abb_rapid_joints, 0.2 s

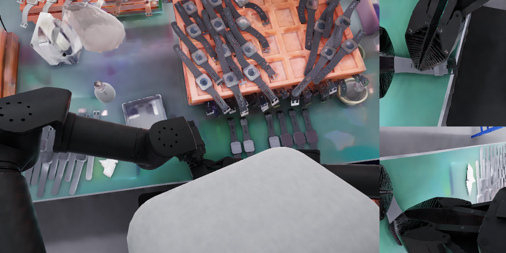R joints -30 -55 95 -106 -29 -7 -2, 229 5 18, 26 82 -50, 95 -30 0, 0. L joints -80 24 -122 -116 -20 25 -62, 270 14 34, -1 0 -100, -21 98 0, 14. Camera 150 30 886, 25 -3 -97, -14 -99 0
T_ROB_R: MoveAbsJ [-30.0,-54.5,94.6,-106.0,-28.6,-7.1,-2.0], vmax, fine, tool0;
T_ROB_R: g_MoveTo 0.0;
T_ROB_L: MoveAbsJ [-79.6,23.7,-122.3,-115.6,-19.6,25.1,-61.6], vmax, fine, tool0;
T_ROB_L: g_MoveTo 14.5;

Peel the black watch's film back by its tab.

T_ROB_R: MoveAbsJ [-30.0,-54.5,94.8,-105.8,-28.7,-6.1,-2.1], vmax, fine, tool0;
T_ROB_L: MoveAbsJ [-81.4,23.2,-123.1,-114.6,-17.9,24.0,-60.7], vmax, fine, tool0;
T_ROB_L: g_MoveTo 13.1;
